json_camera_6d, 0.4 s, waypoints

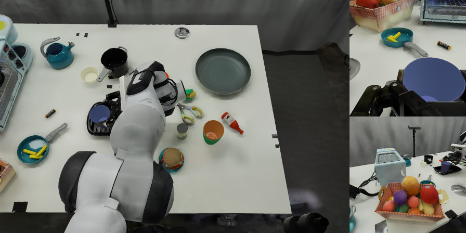R -289 -7 986, -94 27 23, -14 -88 45, 77. Camera 974, 0 -45 -89
{"arm": {"position": [-0.289, -0.007, 0.986], "rotation": [-0.320, -0.385, -0.866, -0.142, -0.884, 0.446], "gripper": 0.077}}

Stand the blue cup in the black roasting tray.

{"arm": {"position": [-0.298, 0.001, 0.993], "rotation": [-0.314, -0.389, -0.866, -0.113, -0.890, 0.441], "gripper": 0.037}}
